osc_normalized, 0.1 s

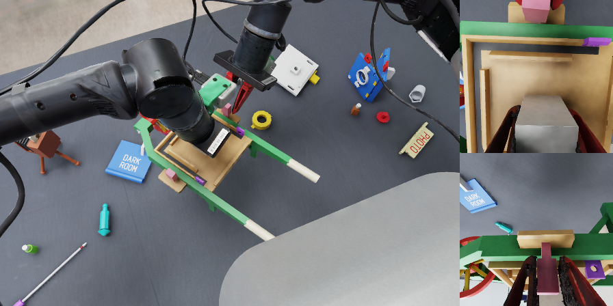R 471 -53 269, -25 47 -85, -89 -47 1, 15. L 418 21 271, 11 -19 -98, -86 -51 1, 32. Camera 169 79 783, 37 -16 -91, -40 -92 0

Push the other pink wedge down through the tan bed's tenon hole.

[-0.001, -0.001, -0.003, 0.004, 0.002, 0.002, 1.00, -0.002, 0.002, -0.002, 0.000, 0.000, 0.000, 1.00]
